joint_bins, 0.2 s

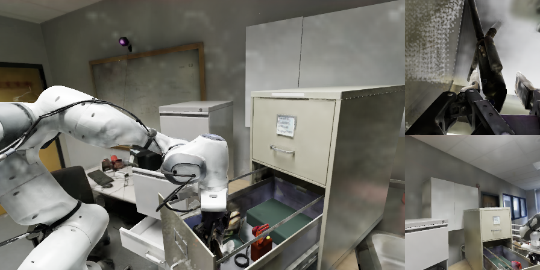R joints -61 -26 14 -148 6 120 53, 264 -283 327, -4 1 -100, 97 -25 -4, 50. Camera -171 -547 806, 81 53 -24, 54 -84 -4

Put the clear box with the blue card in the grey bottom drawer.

128 124 127 135 128 118 128 145
